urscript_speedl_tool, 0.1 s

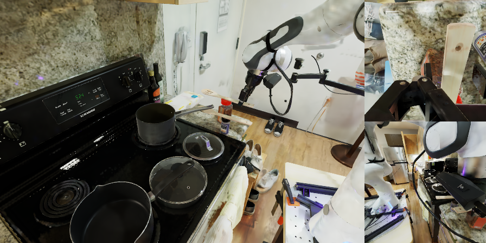R 304 495 887, -18 98 10, -61 -3 -79, 52. Camera 652, 0 57 82, 100 0 0

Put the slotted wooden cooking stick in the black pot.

speedl(in_tool([0.000, 0.000, 0.000, 0.00, -0.01, -0.03]), a=5)
rq_move(105)
